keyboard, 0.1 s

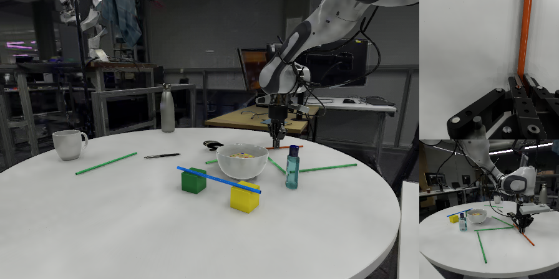R 269 289 1016, 0 100 0, 20 0 -98, 7. Camera 303, 0 25 97, 100 0 0

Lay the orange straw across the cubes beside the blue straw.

> r7 x1
